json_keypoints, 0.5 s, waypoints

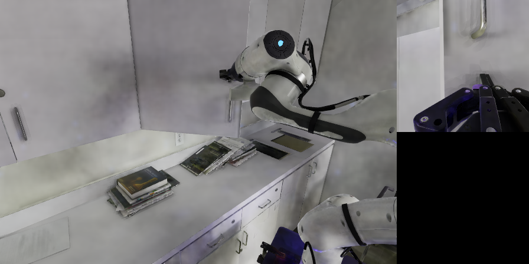R 417 -93 720, 65 -66 -38, 72 70 2, 0. Camera 46 676 859, 52 -77 -38, -83 -56 0
{"arm": {"points": [339.5, -13.7, 766.5, 410.2, -99.5, 720.1, 424.5, -85.6, 720.5]}}

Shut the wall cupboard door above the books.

{"arm": {"points": [420.4, -156.4, 763.5, 494.2, -239.7, 717.4, 507.9, -225.1, 717.4]}}
